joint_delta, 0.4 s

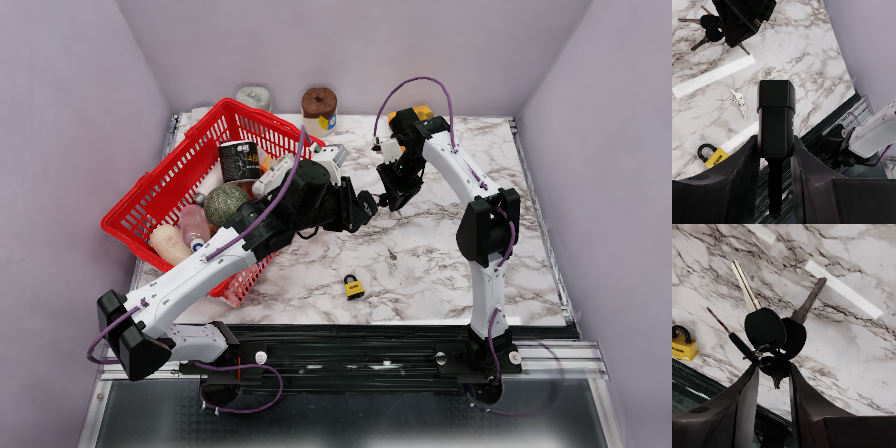R joints 21 126 118 -77 -15 -10, 374 -118 113, -1 27 -96, 53 -82 -24, 25. L joints -48 73 74 -29 4 -39, 237 -7 294, 53 -70 -48, -41 -70 58, 24. Camera -151 56 973, 47 -2 -88, 0 -100 2

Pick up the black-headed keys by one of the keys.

R463402473532380703475 L501488487513505503476
